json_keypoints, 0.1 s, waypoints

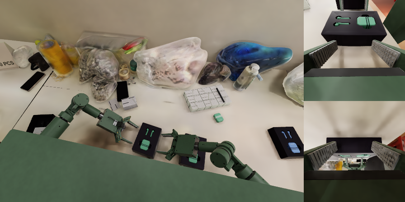R 342 15 31, 9 76 -65, -99 11 0, 85. L 358 162 31, -9 -76 -64, -99 11 0, 85. Base. Head 12 58. Camera 116 12 828, 52 11 -85, 20 -98 0
{"right": {"points": [331.3, -76.0, 108.9, 393.8, 9.0, 31.2, 289.3, 21.0, 31.5]}, "left": {"points": [368.5, 253.0, 108.1, 306.0, 167.6, 30.8, 410.6, 155.9, 30.8]}, "base": [0.0, 0.0, 0.000], "head": [0.209, 1.012]}

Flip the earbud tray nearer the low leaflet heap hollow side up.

{"right": {"points": [332.2, -72.5, 104.8, 394.6, 12.9, 27.4, 290.0, 24.4, 27.3]}, "left": {"points": [368.6, 249.7, 104.6, 306.0, 164.3, 27.3, 410.6, 152.7, 27.2]}, "base": [-0.2, 0.3, 0.000], "head": [0.207, 1.011]}
